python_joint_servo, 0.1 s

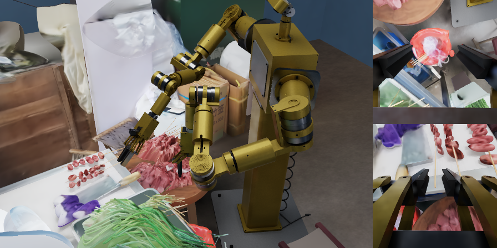R joints -41 101 60 -55 3 60 30, 609 98 194, 60 39 -70, 39 -91 -17, 25. L joints 15 69 -25 -110 -83 114 2, 335 255 220, 0 0 -100, -98 21 0, 77. Camera 497 1558 1369, -9 -82 -56, -99 11 0
right.servo_j([-0.711, 1.769, 1.041, -0.965, 0.055, 1.046, 0.523])
right.gripper.move(0.025)
left.servo_j([0.266, 1.207, -0.433, -1.919, -1.444, 1.987, 0.028])
left.gripper.move(0.077)

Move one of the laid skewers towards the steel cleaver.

right.servo_j([-0.718, 1.764, 1.036, -1.002, 0.056, 1.074, 0.527])
right.gripper.move(0.026)
left.gripper.move(0.078)
